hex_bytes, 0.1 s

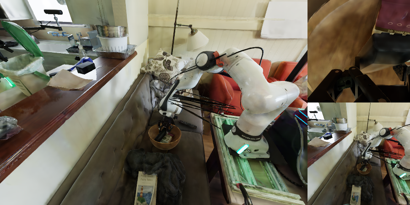R 88 879 685, -29 85 -44, 84 0 -55, 56. Camera 980, 1 62 79, 100 -1 0

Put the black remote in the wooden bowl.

800800800800800800CF3
